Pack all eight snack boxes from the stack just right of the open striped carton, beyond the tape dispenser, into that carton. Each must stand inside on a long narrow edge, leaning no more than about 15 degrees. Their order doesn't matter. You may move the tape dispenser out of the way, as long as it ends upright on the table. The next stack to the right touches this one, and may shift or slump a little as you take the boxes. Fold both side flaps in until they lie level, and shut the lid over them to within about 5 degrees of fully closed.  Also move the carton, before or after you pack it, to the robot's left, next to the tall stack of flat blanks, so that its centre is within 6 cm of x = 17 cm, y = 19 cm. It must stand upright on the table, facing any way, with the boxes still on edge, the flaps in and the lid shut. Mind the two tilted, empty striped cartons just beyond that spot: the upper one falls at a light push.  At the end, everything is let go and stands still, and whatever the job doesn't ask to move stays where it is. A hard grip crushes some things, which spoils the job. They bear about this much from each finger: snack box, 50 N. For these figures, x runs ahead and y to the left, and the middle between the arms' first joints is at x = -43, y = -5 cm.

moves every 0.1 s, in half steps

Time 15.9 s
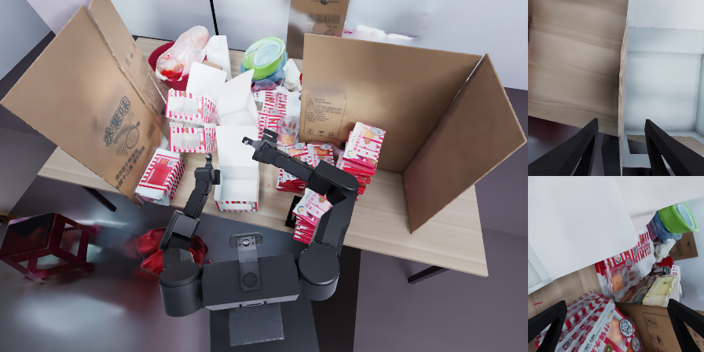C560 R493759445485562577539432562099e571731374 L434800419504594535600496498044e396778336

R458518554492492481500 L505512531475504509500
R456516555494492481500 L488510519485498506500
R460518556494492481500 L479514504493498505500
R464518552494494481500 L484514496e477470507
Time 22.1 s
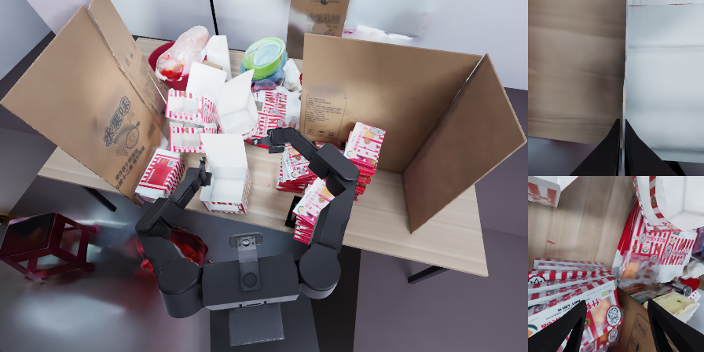C560 R507768448486588546490453588057e570716376 L418818424506596527599497488003e382755343

R572516504485490494485 L405496503499494506498
R580514509487494494485 L397496503499490506498
R578518503483486494485 L399496503500494504498
R570518506487492494485 L407496502499492506498
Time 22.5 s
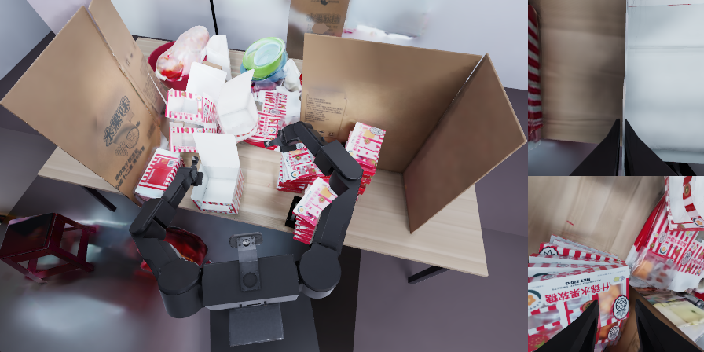C560 R519771447484593534478464590032e571712375 L407818425506596528599497487003e378753341

R576516508486494496485 L403498501497490506498
R579520499480484496485 L409498500498494504498
R568514504485494494486 L416498499499492506498
R562512503487492494489 L426506496499490506498
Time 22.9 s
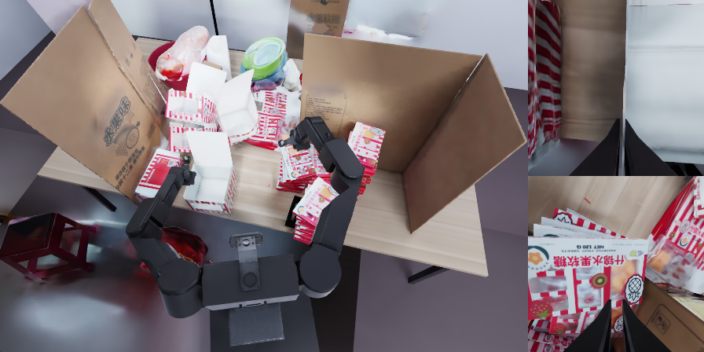C560 R533775447484596521468475591007e570709375 L399818426506596528599498487003e376751340

R559518495482480496492 L444512494498492504498
R551516498485488494500 L453514493497492506498
R552516500485488488500e450466513 L457514491495492506533
R553522496483480492500 L459514489495494506533
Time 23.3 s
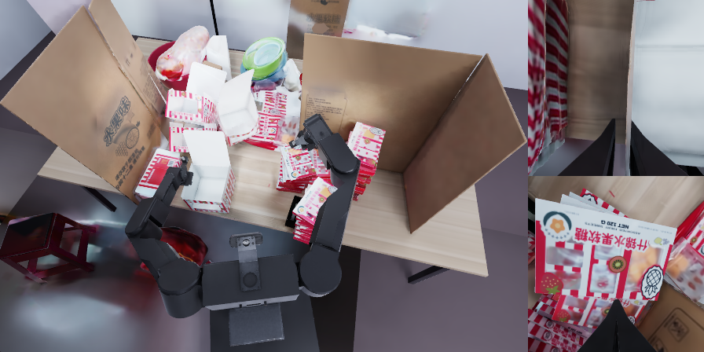C560 R543778445482598507456486589000e564704377 L395820426505596527599498489020e376751340

R557518498487486489500 L469508492498496504524e497506492
R561520497485488490500 L484464500502498502505e487494489
R561520497483482492500 L489430505
R557522498485486488500 L493416509
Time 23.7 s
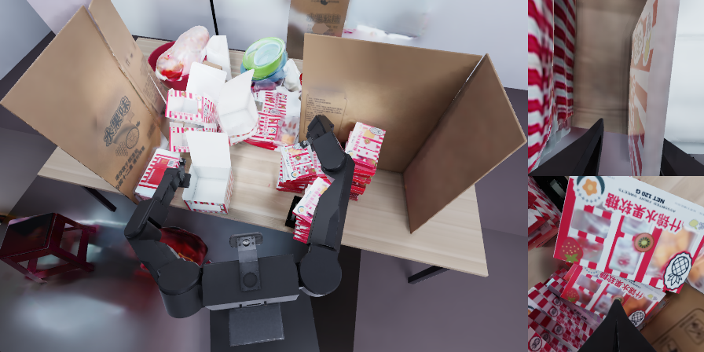C560 R555779445486599494445497584000e557704379 L392819423503597523600500491034e374751338

R532520498493496491500 L502402514508502501529
R510520497e510524501 L517392514508502499529
R492512497e516520500 L520410516510504499518
R478516496499500512500 L533424510510504499500
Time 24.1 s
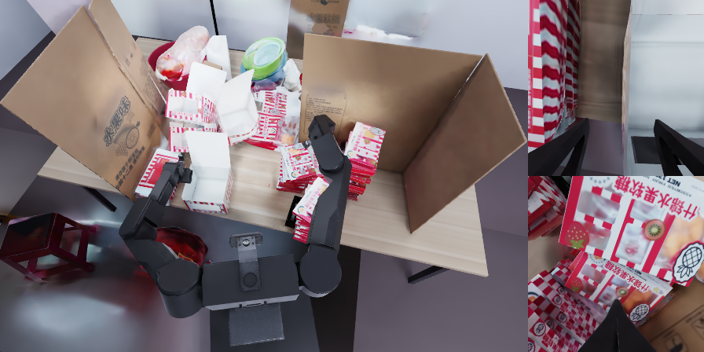C560 R557780446490599493444500583000e556706380 L395807423503597523600499491062e372748337

R497516494 L538436498506500501500
R503514492 L546434501508504501500
R507512493 L540440504510504499500
R503510494 L534446506510504501500
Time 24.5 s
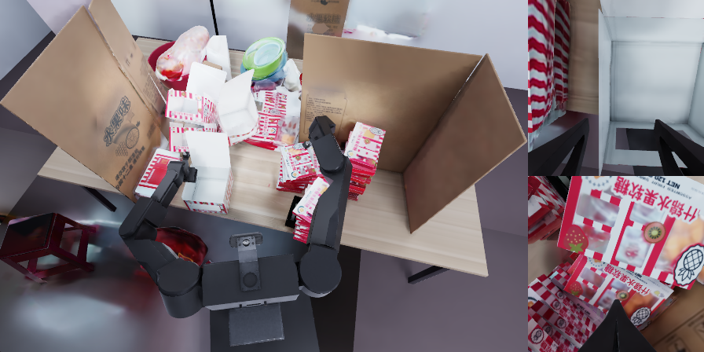C560 R558781445489599493444500583000e556707380 L403802421503597523600499492062e372747338

R498506496 L530452505508504501500e495468509
R492502499 L525458507508504501500e495464509
R496500500 L515458506506504503500
L508464503
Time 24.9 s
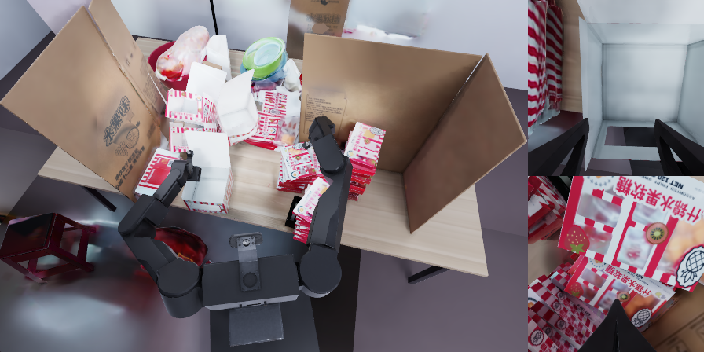C560 R557782445489599492444500583000e557707379 L408799420503597524600499491062e372744339

L508466503506502501500
Re508510499 L511464505506502501500
Re508510499 L511464505506502501500e493464507
R492502499499502506500 L509464507506504501500e493460509
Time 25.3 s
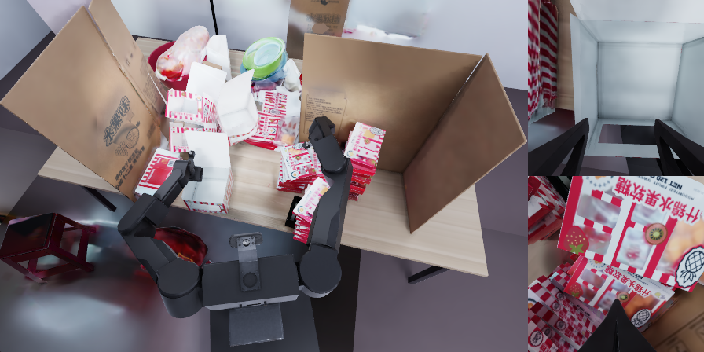C560 R557782445488599493444500583000e558708379 L411799419504597523600498491062e372743340

L499464506506504505500
L489470507506500503500
L489474505
L491474505506500503500
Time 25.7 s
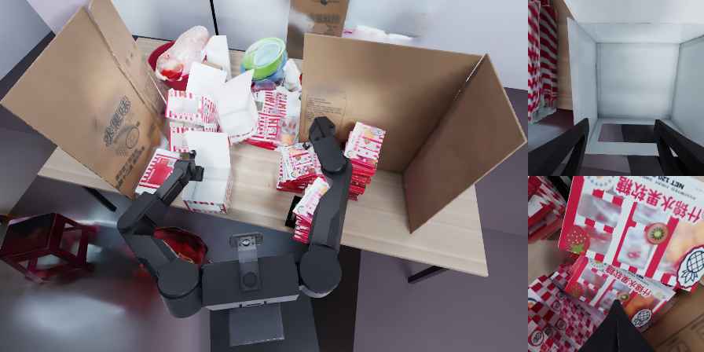C560 R558782445489599492444500583000e558708379 L411797420504597524600499490062e372741341

L491474505506500503500
L493478505
L498488504
L500494502
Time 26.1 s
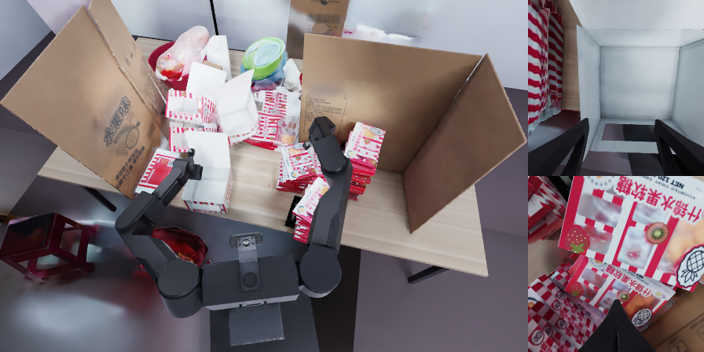C560 R558782445489599492444500583000e558708379 L410795420503597525600500490062e372740340

hold
hold
hold
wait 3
R498528498 L530498501503496490500
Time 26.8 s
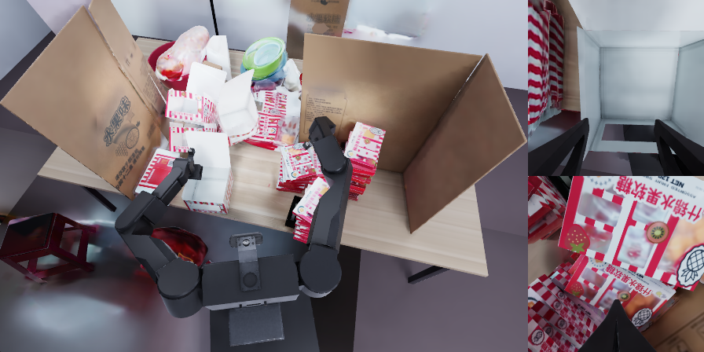C560 R558782445489599493444500583000e558709379 L410794421503596527600500491062e372740341

R498554498 L560496505506494481500
R495574493 L588498502505496474500
R492550497 L575510496500500482500
R484530502 L581516493500502482500
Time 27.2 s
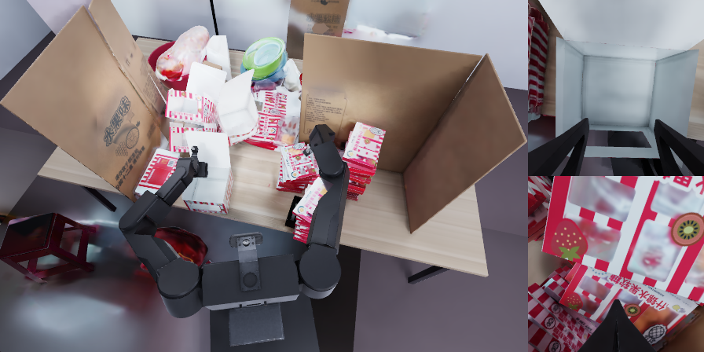C560 R559794443490599491445502583000e557716380 L420791422511594532599489496062e374742342

R481524506 L581510497503494476500
R483534504 L597510497505496472500
R486532498 L579512493502502482500
R475514493 L577512493500500482500
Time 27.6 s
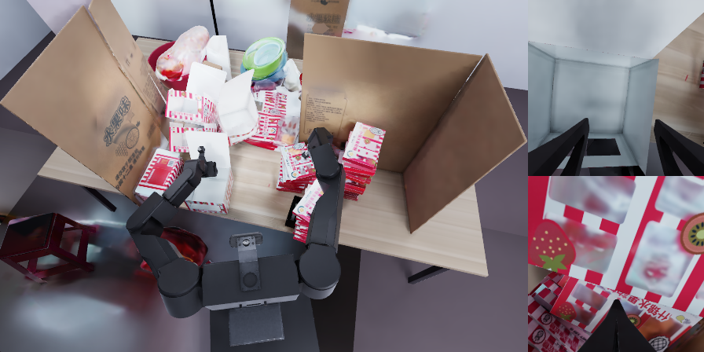C560 R559799443490599492446502584000e555720380 L431791423521590537597477500062e378748343

R464498494 L579506499503494476500
R451494490500494504500 L601508495503496472500
R466490494500494504500 L580512489500500480500
R471490493500496504500 L576510490500500480500
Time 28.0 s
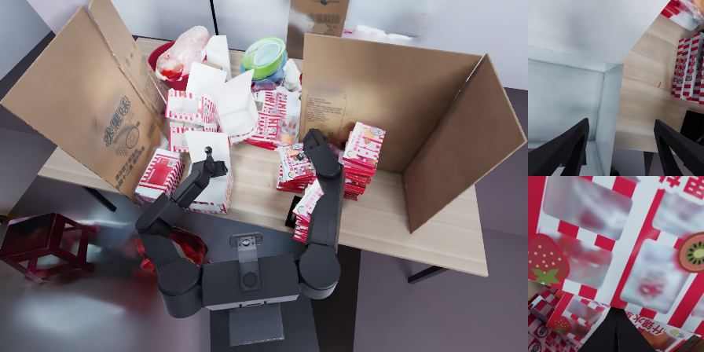C560 R553800442491599491445502584000e556719380 L444790424531585542594465503062e384754345

R469490490 L575506496502494478500
R459490489502496504500 L595508495501496474500
R465490492502494504500 L584510489498502480500
R465490490500494504500 L573508492500498480500
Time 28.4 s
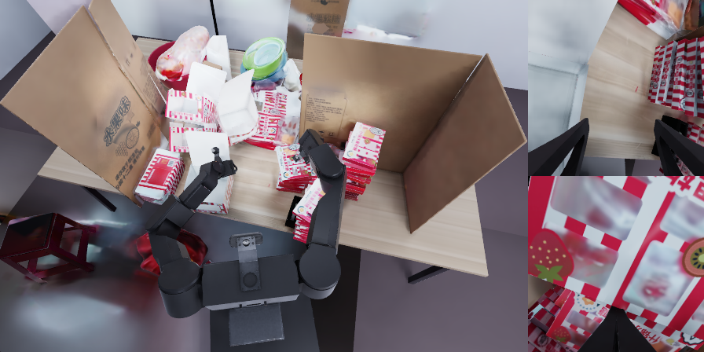C560 R548800440491599492445502584000e558719380 L456789425539580547589454505062e390760346

R465490490 L575506496503492476500
R457490487502496504500 L593508492501494472500
R467490492502496504500 L582510485498502480500
R481492494499494506500 L572506490500500480500
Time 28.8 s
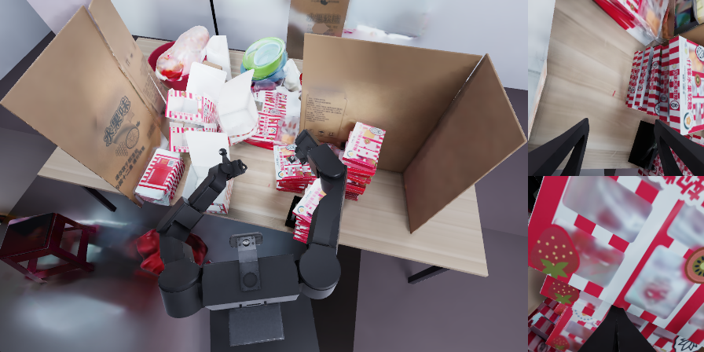C560 R543800439490599492445501583000e559719380 L468788426546572552582443506062e398767347

R494494497 L571504498503494476500e560554489
R498494498 L591510492501494472500e576566486
R498494500 L578516489498498480500
R504474500 L565514491498496482500
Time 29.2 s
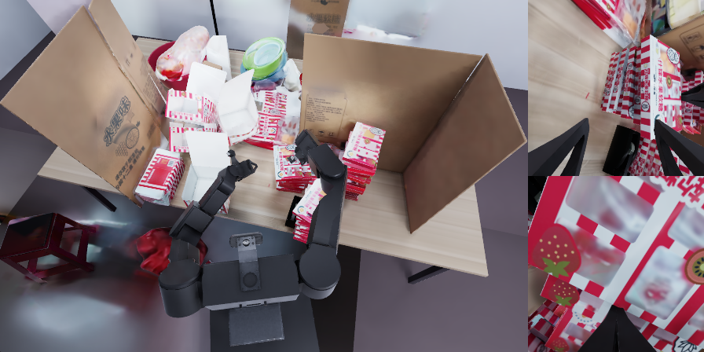C560 R542800438489599491444501583000e559718380 L481786426553563557573432506062e409775346

R510454503 L560508503500490478500
R517440510 L587514494499494474500
R517458508 L574520488496498481500
R513456506 L563522493494496481500
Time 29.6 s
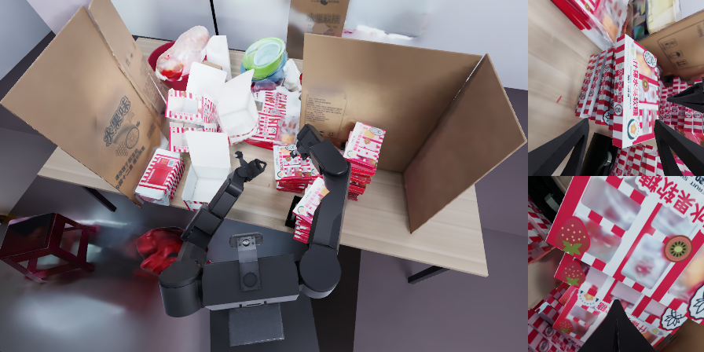C560 R544791439488599492444500583000e560712379 L492784427558553562564424506062e419781344

R510444501e494452497 L560518503498492478500
R513424510e492438495 L583522497497492473500
R513440511504500496500 L570524488494498481500
R511450507 L534526488491500491500
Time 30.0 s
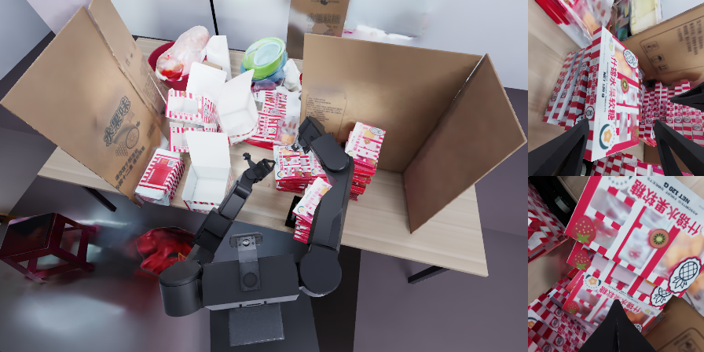C560 R545779441487599492444499583000e559703378 L504783428561544566554416505062e428785342

R510448501 L502524496492498497500
R513434508 L498526498492498497500
R509442511 L500524496492500497500e492498501
R505460507 L500526496492500499500e490498501
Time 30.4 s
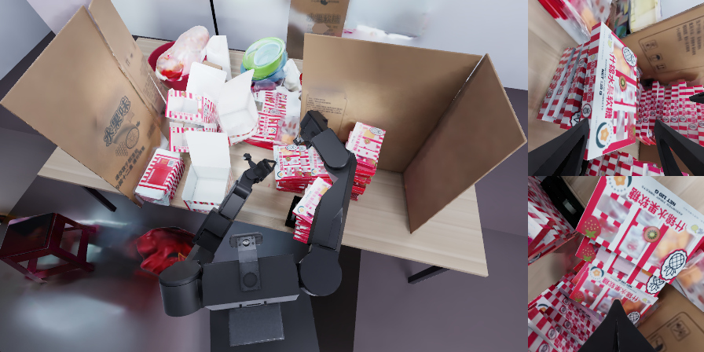C560 R546769441487599492444499583000e559697377 L504784427562544565552415507062e428785342

R506468503 L494520499
R506466505 L498508502
R503462510
R501470508
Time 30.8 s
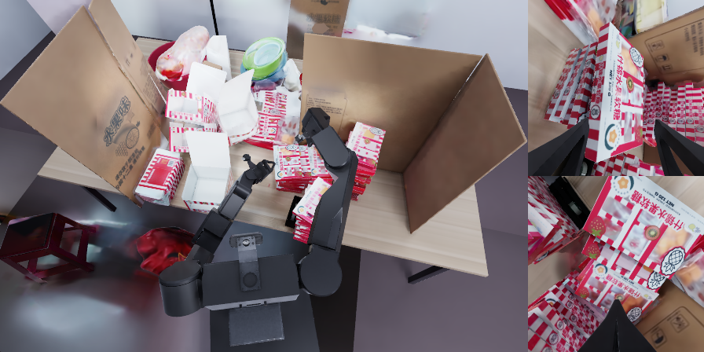C560 R548764441487599491445500583000e558694376 L503785428561545565554416508062e427785342

R499476508
R497476508 Le485490508
R497474510 Le483488508
R497474510 L494498503
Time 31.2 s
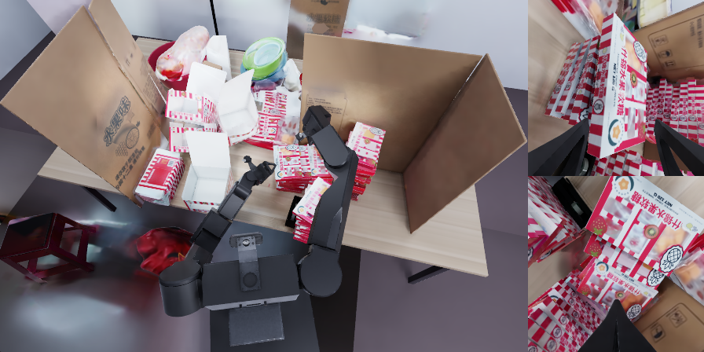C560 R548762441487599491445501583000e558693376 L504787426562546563554416509062e426784342

R497478510 L497488506
R497482510 L502492502
R495488508 L502494502
R495490508 L502496500
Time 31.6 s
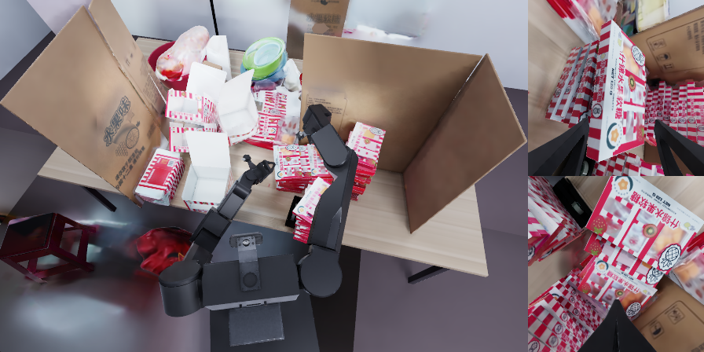C560 R548760441487599491445501583000e557692376 L504786427561546564554416508062e426783343

R495490508
R495490508
R495490508
R495492506
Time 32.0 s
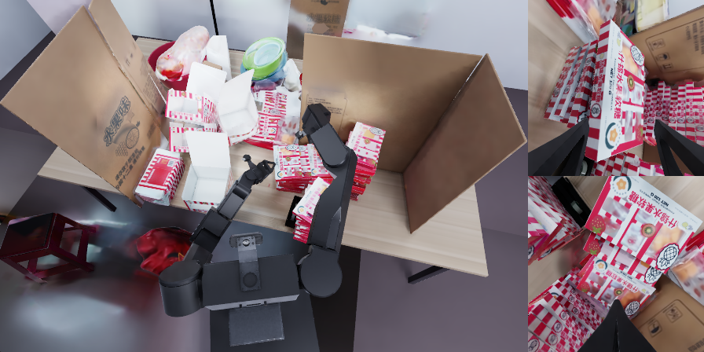C560 R548759442488599492445500583000e556692376 L504786427562546564553416509062e426783343

R498496502
hold
hold
L511526507500506500500
L520554516500512500500
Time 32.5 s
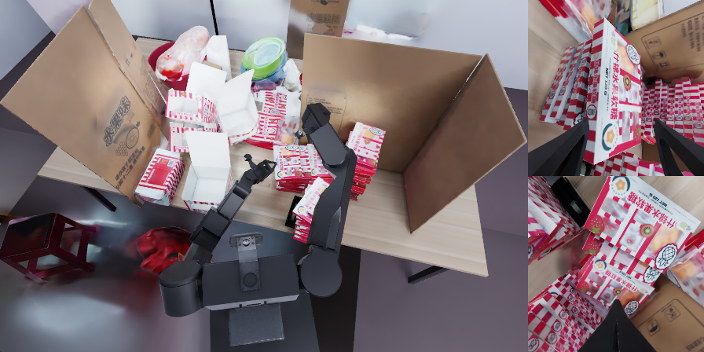C560 R548759442488599492444500583000e556691376 L505787428564543563553415504062e426783343

L516576520496510502500
L520576516492508503500
L529564513494508501500
L541536509496506500500
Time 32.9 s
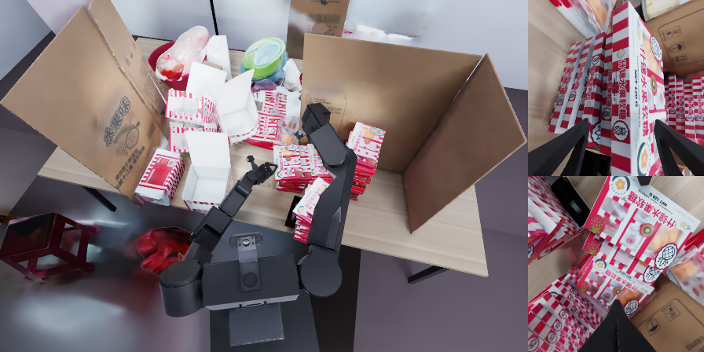C560 R548759442488599492444500583000e556691376 L507799432567545559554416503062e427782345

L548516501
L557496498
L559490498e534480522
L543494497e522484517
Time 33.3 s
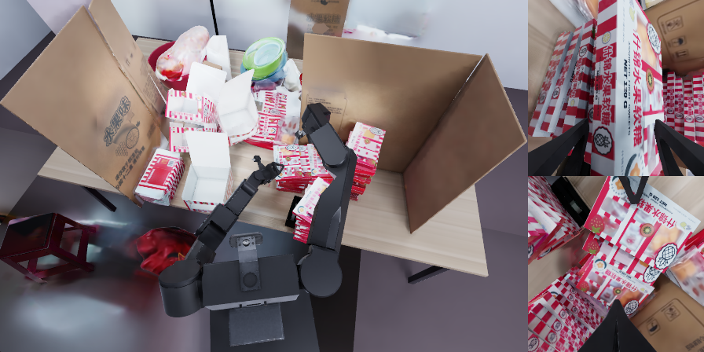C560 R548759442488599492444500583000e556691376 L515799432568545558553415503062e432780347

L520502498
L512488499500500502495
L516468498500500502495
L530438499502502498485
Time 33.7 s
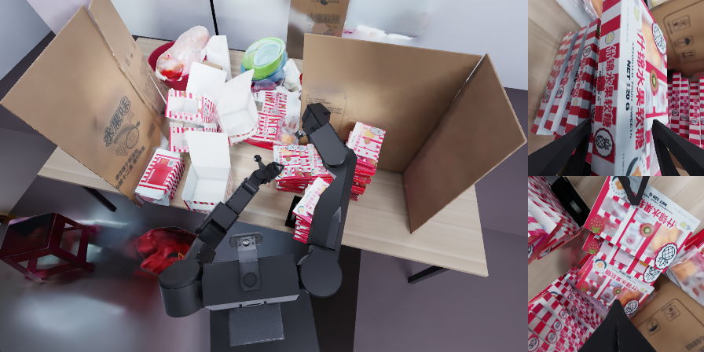C560 R548759442488599492444500583000e556691376 L515799433566549558556417506055e433778349

L545416497505504494485
L561404497505504494488
L567398497507504495500e534458534
L555424496507506493485e521466527
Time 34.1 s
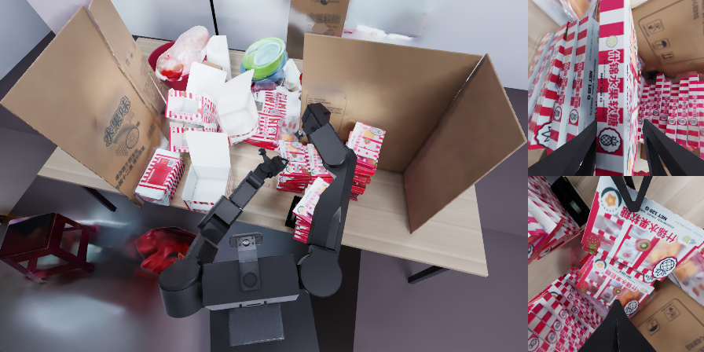C560 R548759442488599492444500583000e556691376 L522785434566548558555417506037e436773353

L533460494506506497485
L517498490500502498485
L515502490500502498485
L517504490500502498492e500494504
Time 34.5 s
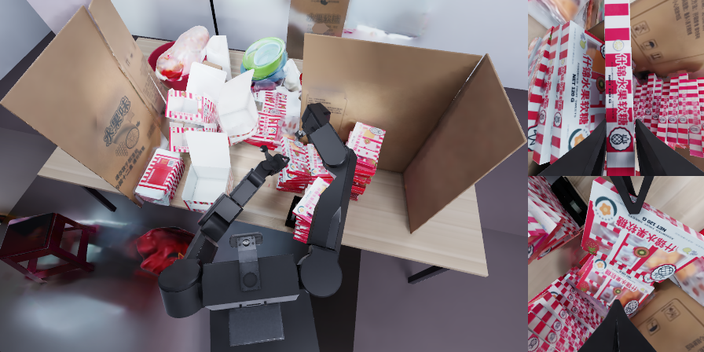C560 R548759442488599492444500583000e556691376 L524782434567546558554416504026e436770355

L517504490500502500492e497490506
L493478491502504504492
L468448496
L447446490506502505490
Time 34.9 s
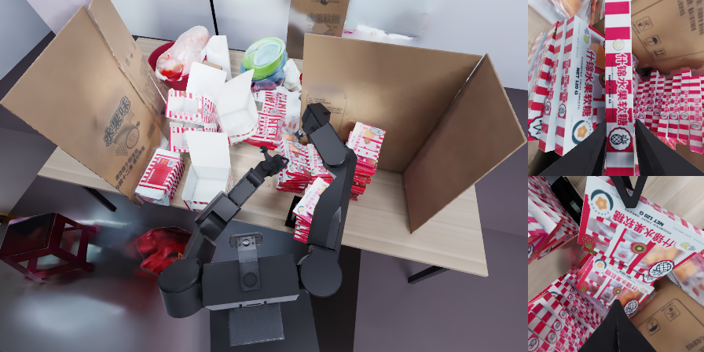C560 R548759442488599492444500583000e556691376 L520781432566550556557418506025e433768356

L442450477507506509490
L455460473507506509490
L455466473509506509490
L453472467507508511490
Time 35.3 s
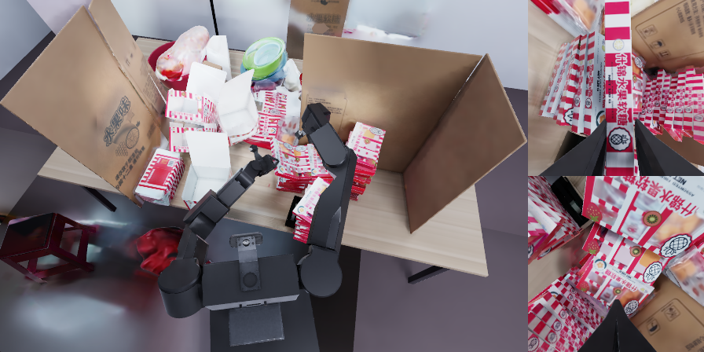C560 R548759442488599492444500583000e556691376 L508777428563555555564423504025e422766356

L441476465507508513490
L464476480507506507490
L466476478507506509490
L461478469507508513490
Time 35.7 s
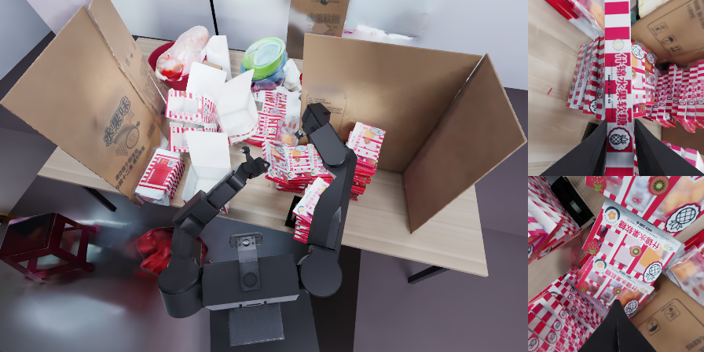C560 R548759442488599492444500583000e556691376 L498776423560560553570429501024e412764355

L443474466508508515490
L458480483507502509490
L464480482509504507490
L463482470507508511490
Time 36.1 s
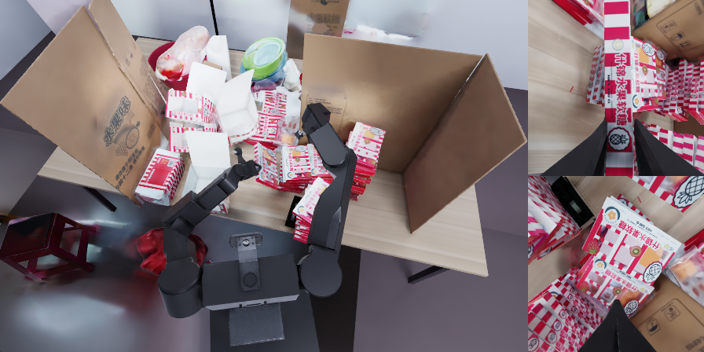C560 R548759442488599492444500583000e556691376 L488775418556564553575434499024e402760353

L440480465506508515490
L453480485507504511490
L462480482507504509490
L461482469507508513490e462484484
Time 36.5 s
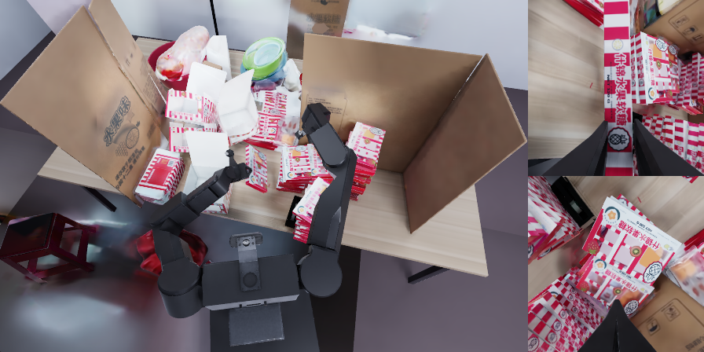C560 R548759442488599492444500583000e556691376 L478774414552568552581442496023e393756351

L441482465506508515490
L458486483505502509490
L464484482505504509490
L463484470505510513490
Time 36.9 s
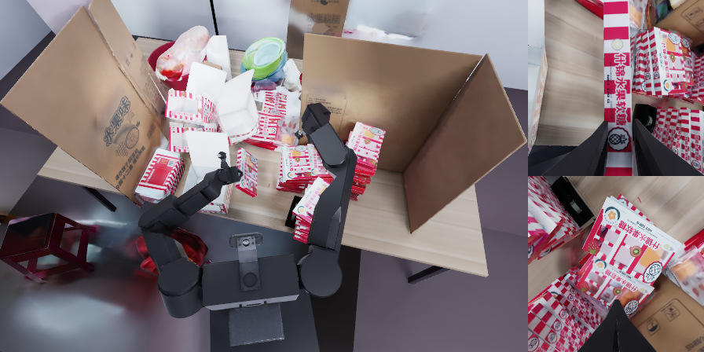C560 R548759442488599492444500583000e556691376 L468774409547572551586449494023e384752347

L439482467508508517490
L451484485509502511490
L464488484505504509490
L460490479505508513490
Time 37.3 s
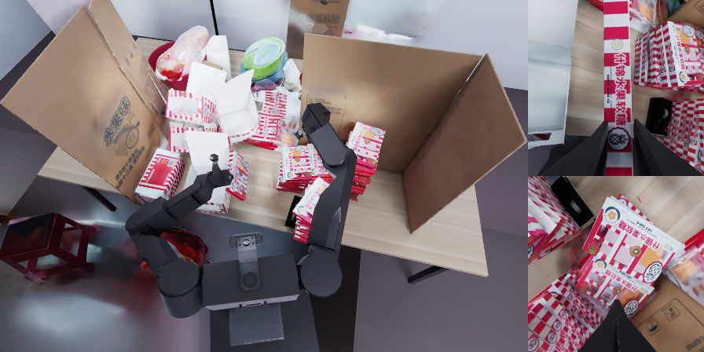C560 R548759442488599492444500583000e556691376 L457773405542575551590457491023e376746342

L436488479508504517490
L421490489508500517490e452476458
L433492488506504517490e460480461
L439498489504502515490
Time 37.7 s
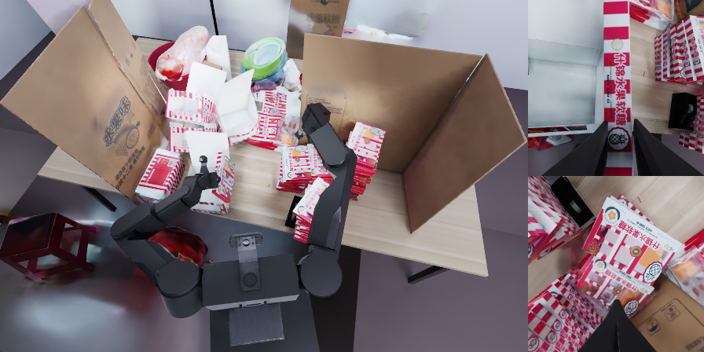C560 R548759442488599492444500583000e556691376 L442773403533578553594468489023e367741334

L432500496508500517490
L429498502508500517490
L429498504506500517490
L424500510508498519490
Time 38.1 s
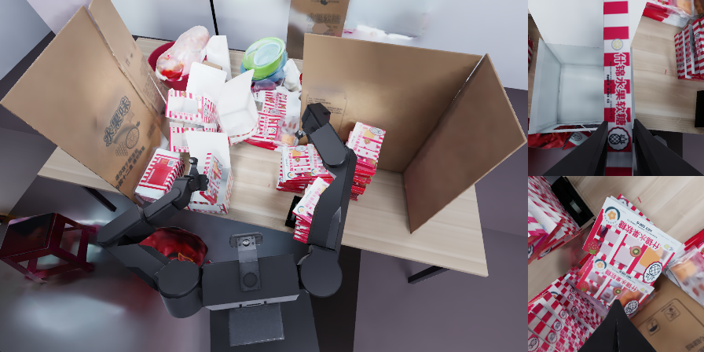C560 R548759442488599492444500583000e556691376 L428774403524579556597480486023e361736327

L420504513506496519490
L424504512506494517490
L446500512505494511490e488498479
L459500509503498508490e492502483
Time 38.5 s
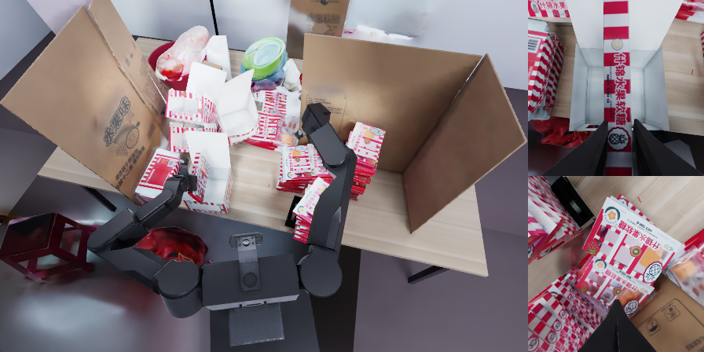C560 R548759442488599492444500583000e556691376 L417774404515579559599490487023e357732322

L465502510503498508490
L455512503501496508490
L462514502501496506490
L470514501499496506490
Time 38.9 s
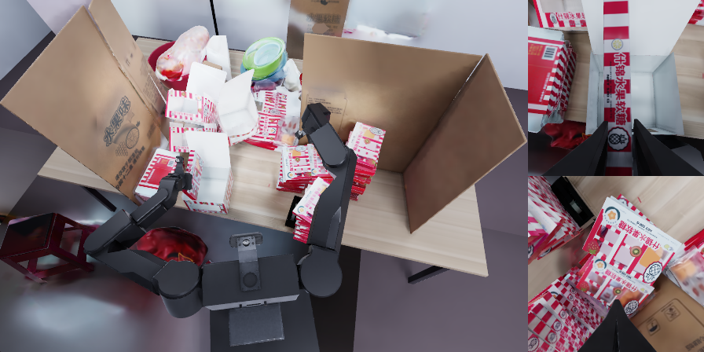C560 R548759442488599492444500583000e556691376 L410773405511578561599495488023e355731319

L478516500499498506490
L480512500
L478510502500498504490
L478512502500498504490
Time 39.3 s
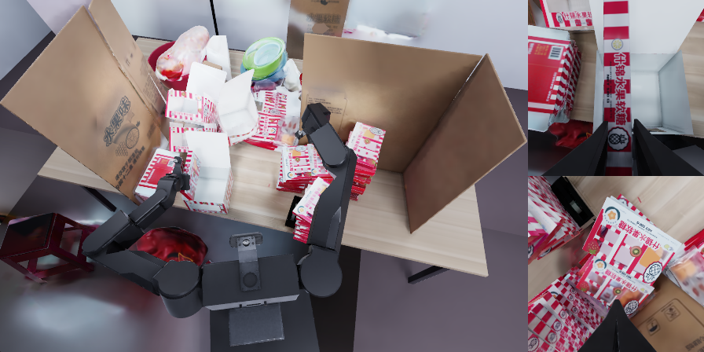C560 R548759442488599492444500583000e556691376 L407774406509579561599497488023e355731318

L480512502501498506490
L484510500
L492510499
L494508499
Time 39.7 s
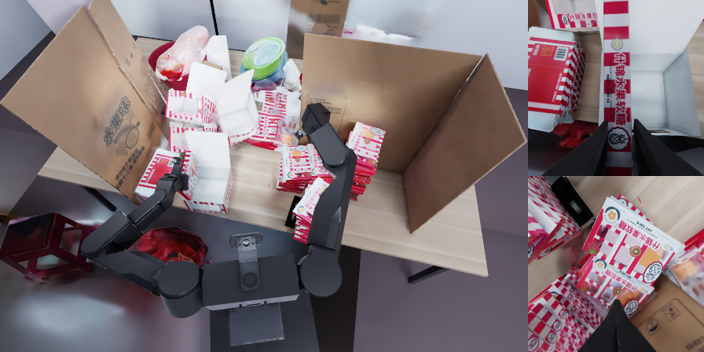C560 R548759442488599492444500583000e556691376 L406774406508578562599500488023e354730317

L496508500
L496508500
L496508500
L496510500
L498506500
hold
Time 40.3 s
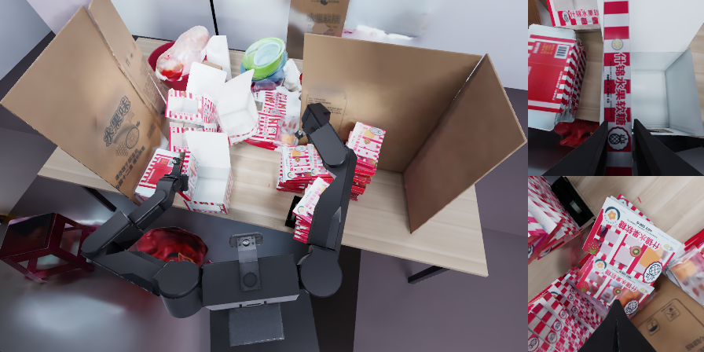C560 R548759442488599492444500583000e556691376 L405775406507579561599500489023e354731317

hold
hold
R508530503 L501506506
R514558504 L501512512
R514580498 L500518514
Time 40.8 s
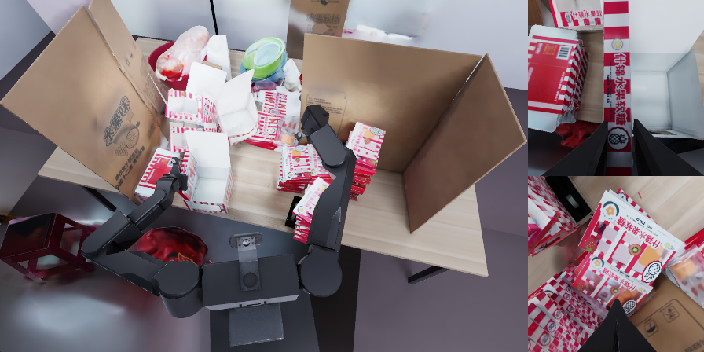C560 R548764443490599493442500582000e556694377 L403776407506578562599500490023e354731317

R525590495496504502500 L504518515
R532582500498506502500 L513518513
R532576504500506504500 L515518514
R532576504500506502500 L513520511
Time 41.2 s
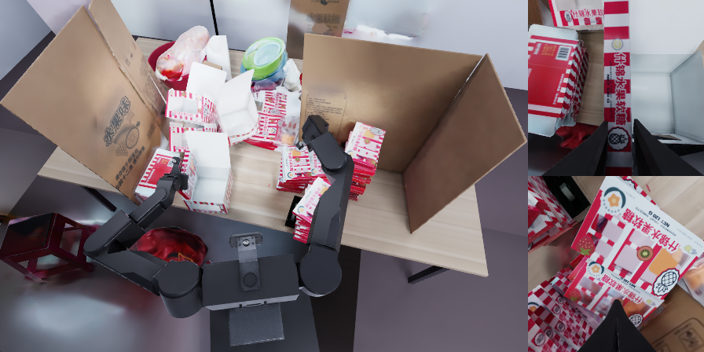C560 R550779443490599492441500581000e557704379 L403779409506578562600500490023e355732318

R534580500498508502500 L511520509
R534578500498508502500 L513520506
R528580501498508502500 L514524504
R522578502500506500500 L514528504
